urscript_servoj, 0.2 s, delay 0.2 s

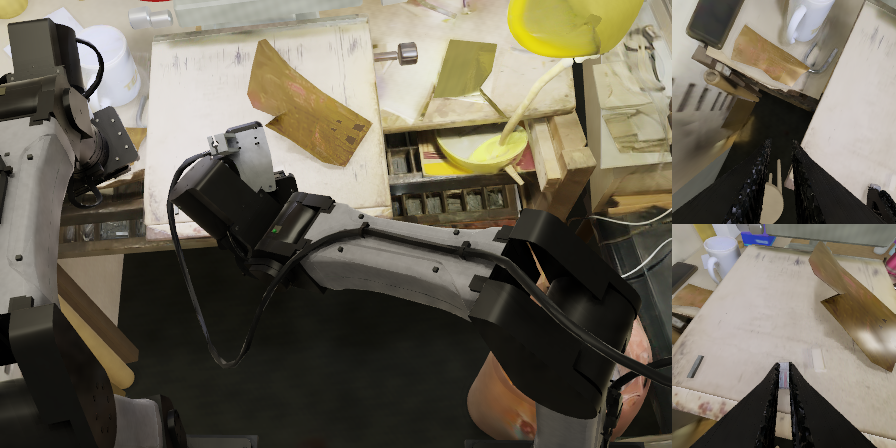R joints 61 106 74 -17 33 31, 311 136 130, 75 20 -63, 28 -96 2, 12. L joints 12 81 71 -57 -3 -17, 316 311 168, 37 14 -92, 49 -87 6, 25. Camera -114 7 854, 46 3 -89, 2 -100 -2
servoj([1.0609, 1.8431, 1.2902, -0.3052, 0.5791, 0.5362]) # right
rq_move(222) # right
servoj([0.2148, 1.4203, 1.2383, -0.9890, -0.0550, -0.3053]) # left
rq_move(188) # left

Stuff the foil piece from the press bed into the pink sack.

servoj([1.0562, 1.8213, 1.3153, -0.3449, 0.5942, 0.5710]) # right
rq_move(180) # right
servoj([0.3532, 1.5912, 1.3740, -1.0059, 0.0014, -0.5440]) # left
rq_move(178) # left
